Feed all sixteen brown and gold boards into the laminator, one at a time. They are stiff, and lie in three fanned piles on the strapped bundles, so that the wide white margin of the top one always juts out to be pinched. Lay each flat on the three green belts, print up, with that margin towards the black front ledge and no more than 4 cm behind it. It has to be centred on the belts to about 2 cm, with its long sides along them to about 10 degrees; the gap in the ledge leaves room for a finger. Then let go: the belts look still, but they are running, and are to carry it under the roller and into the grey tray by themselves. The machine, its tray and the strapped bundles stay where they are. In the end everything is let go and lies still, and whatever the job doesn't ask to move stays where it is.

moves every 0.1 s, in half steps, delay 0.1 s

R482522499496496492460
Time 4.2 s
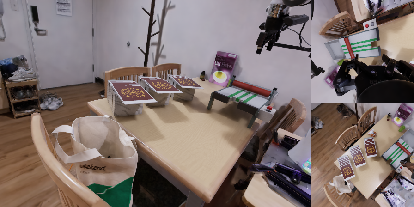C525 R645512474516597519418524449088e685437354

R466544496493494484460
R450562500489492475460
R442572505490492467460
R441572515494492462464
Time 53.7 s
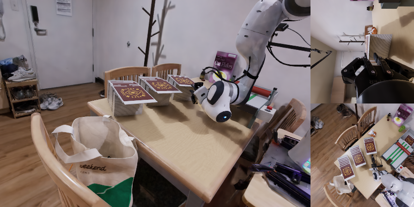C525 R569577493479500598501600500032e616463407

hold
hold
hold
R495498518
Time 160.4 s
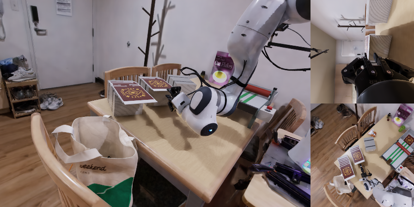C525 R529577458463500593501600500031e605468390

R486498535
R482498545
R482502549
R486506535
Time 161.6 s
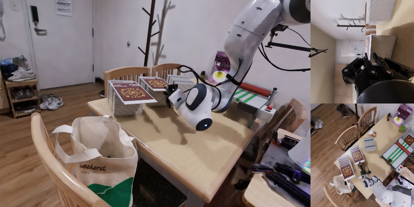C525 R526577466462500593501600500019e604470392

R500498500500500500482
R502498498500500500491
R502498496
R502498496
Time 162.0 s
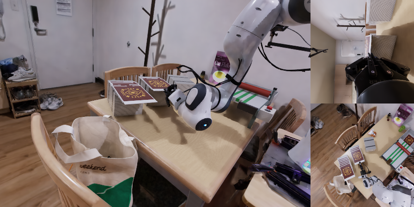C525 R526577466462500593501600500004e604470393

R502498496
R502498496
R502498496
R502498496
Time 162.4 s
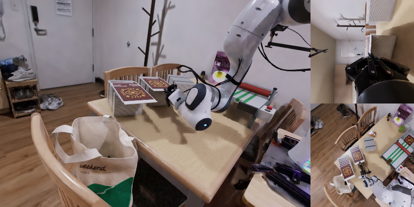C525 R526577466462500593501600500004e604470393

R502498496
R502498496
R502498498
R502488498
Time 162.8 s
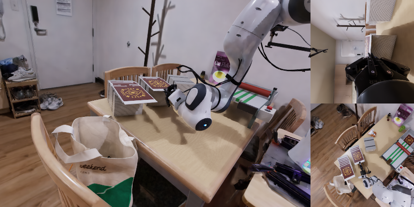C525 R526577466462500593501600500004e604470393

R504478500
R506464492
R511452487
R512456491
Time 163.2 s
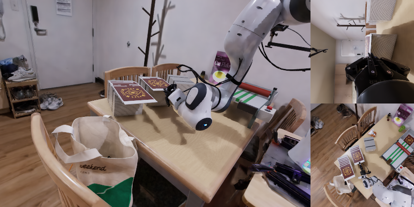C525 R525575464462500592501600500004e605468392

R514466495
R516478501
R514486505
R512490505
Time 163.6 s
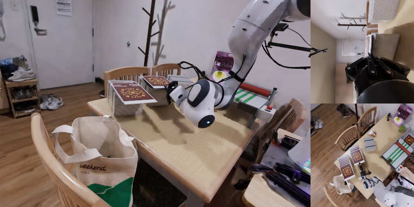C525 R526572463461500592501600500004e607466392

R508494506
R506496506
R502500504
hold
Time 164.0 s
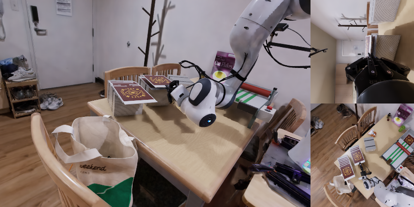C525 R527571464462500593501600500004e608465391

hold
hold
R496502500
R496502498
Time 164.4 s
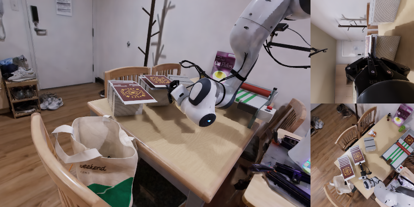C525 R527571464462500593501600500004e608464391

R496502498
R496502498
hold
hold
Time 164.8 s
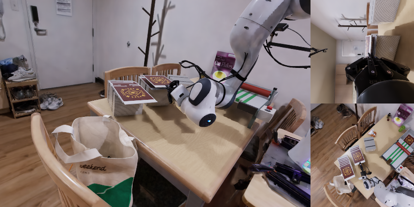C525 R527571463462500593501600500004e608465391

hold
hold
hold
hold
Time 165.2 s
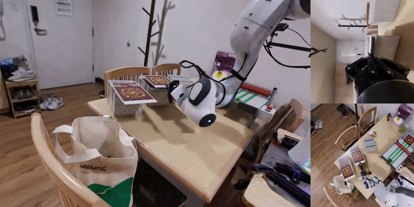C525 R527571463462500593501600500004e608465391

hold
hold
hold
hold
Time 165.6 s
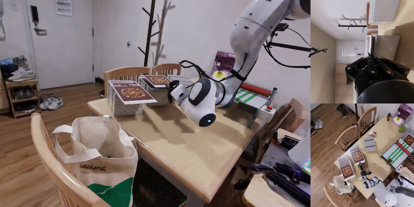C525 R527571463462500593501600500004e608465391

hold
hold
hold
hold
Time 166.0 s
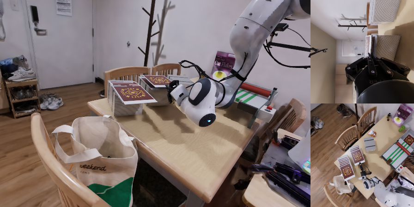C525 R527571463462500593501600500004e608465391

hold
hold
R528494503500510500497
R556486503500518500497
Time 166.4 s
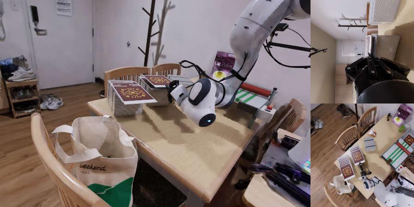C525 R528571464463501593501600500004e608464391

R578480502500524500497
R592470499502526500497
R600466495504528500497
R606464493504528498497
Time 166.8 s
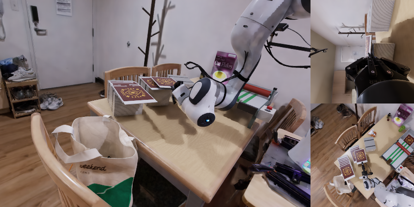C525 R537572466475503597501600498004e608464391

R606462493504528498497
R608462493504528498497
R608462493504528498497
R608462493504528498497
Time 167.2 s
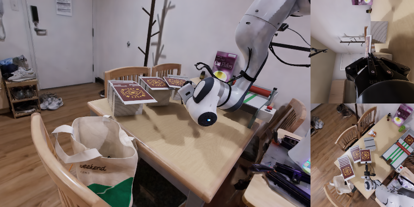C525 R552570467493503600501600497004e610461390

R608464495504528498497
R608464495504530498497
R608464497504530498497
R608464497504530498497
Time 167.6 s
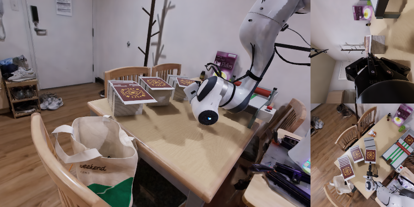C525 R567569467509503600501600497004e612459389

R608466499504530498497
R610466499504530498497
R610468499504530498497
R610468499504530498497
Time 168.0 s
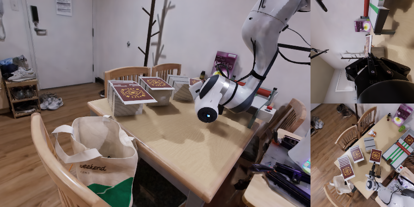C525 R581567468526503597501600496004e614457390

R608468499504530500497
R608468499504530500497
R608470499506530500497
R610470501506530500497
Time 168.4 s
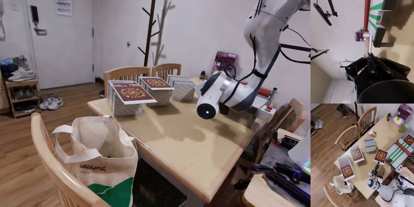C525 R594567468540504592501600496004e616456392

R612474504508530500497
R612476506508530500497
R612480506508530500497
R610482505508530498497
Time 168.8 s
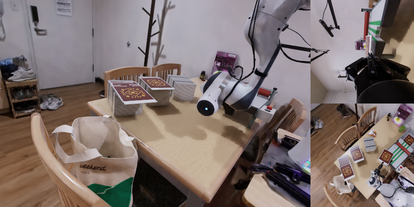C525 R610567469556503583501600496004e617455395

R608488509508530498497
R606494511508528498497
R599508515508524498497
R589520518508520498497
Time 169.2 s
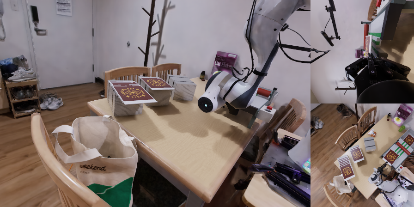C525 R624567471568502574500600497004e618456398

R567520513506514498497
R549528514504508500497
R535530514
R525528517
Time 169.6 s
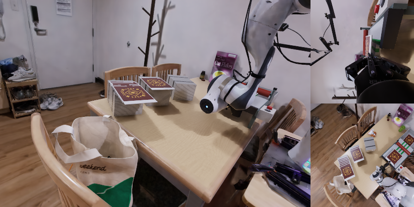C525 R632572473572501569501600497004e617459402

R521526519
R515518519
R511516519506496500497
R507514518506496500497
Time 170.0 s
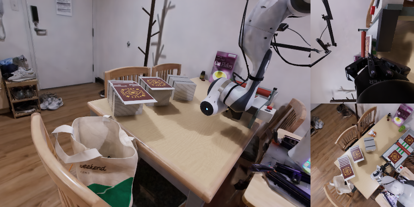C525 R635575474573501568501600497004e616461404

R505514518504494500497
R505516520504494500497
R507516520504494500497
R507512518504494500497
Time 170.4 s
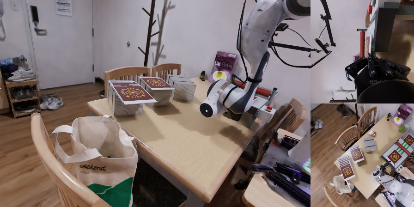C525 R635578475573501568501600497004e615463405

R505508516504496500497
R503502516504496500497
R503500514504496500497
R503498512504494500497
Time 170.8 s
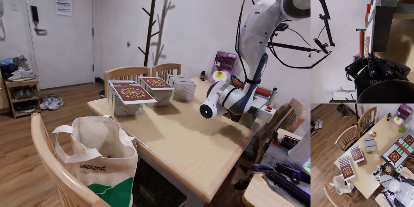C525 R635579476573501568501600498004e614464406

R503498512504494500497
R504498510
R506498504
R504496500
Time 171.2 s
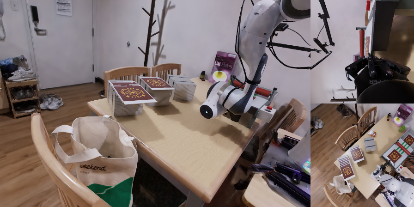C525 R636579478572500569500600499004e614465406

R502496496
R500496494
R500496494
R498496496
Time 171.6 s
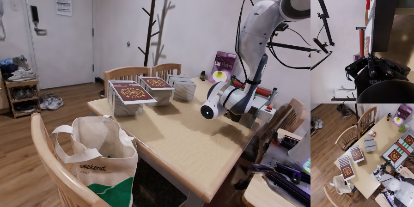C525 R636579477572500570500600499004e614465407

R498494498
R498494498
R498494498
R500494498
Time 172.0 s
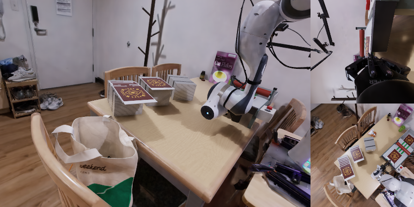C525 R636579477571500570501600499004e614465406

R500494500
R502494500
R502496500
hold
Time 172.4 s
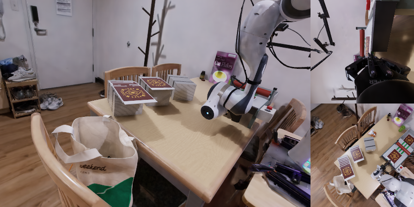C525 R636579477571500570501600500004e614465406

hold
hold
hold
hold
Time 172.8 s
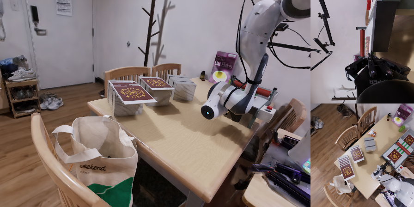C525 R636579477571500570501600500004e614464406

hold
hold
hold
hold
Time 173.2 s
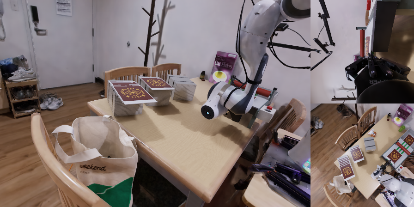C525 R636579477571500570501600500004e614464406

R500500500500500500527
R500500500500500500527
R500500500500500500525
R500500500500500500516
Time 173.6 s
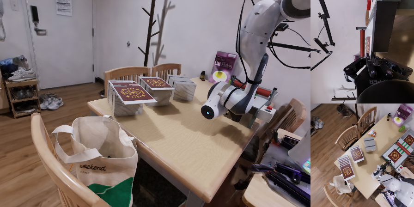C525 R636579477572500570501600500024e614464406

R500502500500500500508
hold
hold
hold
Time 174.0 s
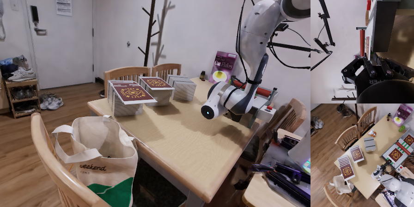C525 R636579477572500570501600500031e614464406

hold
hold
hold
hold
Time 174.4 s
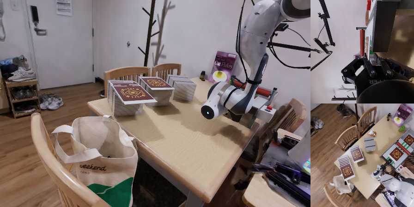C525 R636579477572500570501600500032e614464406

hold
hold
hold
hold
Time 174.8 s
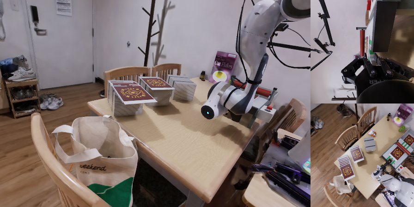C525 R636579477572500570501600500032e614464406

hold
hold
hold
hold
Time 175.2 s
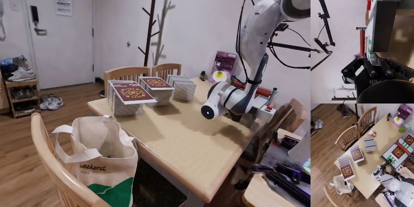C525 R636579477572500570501600500032e614464406

hold
hold
hold
hold
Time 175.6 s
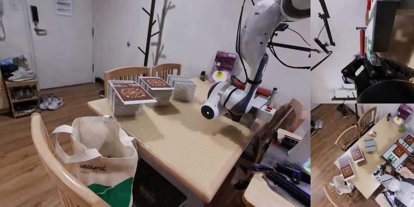C525 R636579477572500570501600500032e614464406

hold
hold
hold
hold
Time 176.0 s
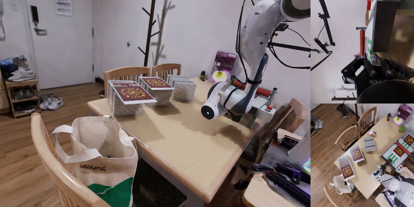C525 R636579477572500570501600500032e614464406

hold
hold
R489492489
R477486479
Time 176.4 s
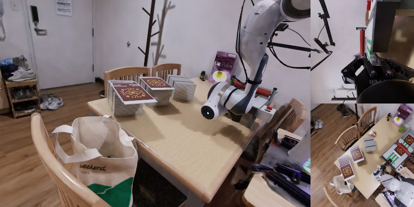C525 R636579477571500570501600500032e614464406

R464466462
R452448450
R439436447500498500500
R430432449498492500500
